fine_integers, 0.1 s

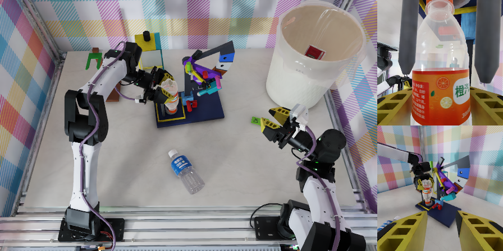R 269 -233 243, 69 72 3, 72 -69 -1, 37. L 440 55 145, -12 -88 -46, 99 -10 -7, 53. Camera -166 -6 948, 50 1 -87, -1 -100 -1
26886,-23313,24281,-17136,-7259,-17659,3655,43968,5523,14530,16320,15341,-10601,5265

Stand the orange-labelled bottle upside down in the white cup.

26886,-23313,24280,-17149,-7243,-17638,3684,44418,5800,14764,16642,15119,-9878,4610
